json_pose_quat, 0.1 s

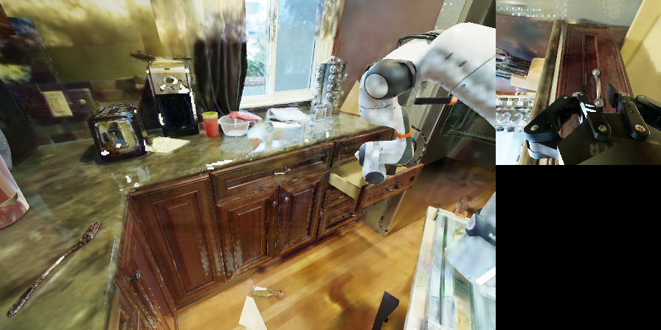R 385 -560 -112, 27 -96 -3, -8 1 -100, 36. Camera 205 602 336, 62 -62 -48, -72 -70 -3
{"arm": {"position": [0.385, -0.560, -0.112], "rotation": [0.068, -0.124, 0.708, -0.692], "gripper": 0.036}}

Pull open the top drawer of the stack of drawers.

{"arm": {"position": [0.385, -0.563, -0.124], "rotation": [0.070, -0.127, 0.713, -0.686], "gripper": 0.035}}
